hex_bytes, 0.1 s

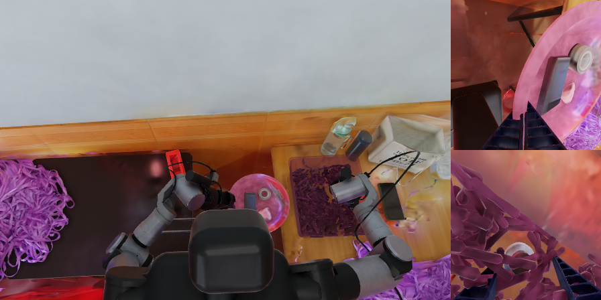R 482 1324 387, 26 94 22, 63 1 -77, 65. L 30 1249 329, 56 83 8, 82 -56 11, 4. Camera 1331, 0 91 42, 100 0 0

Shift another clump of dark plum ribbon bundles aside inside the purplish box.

8037FF7F8800800800C5D800800800800800800FFF
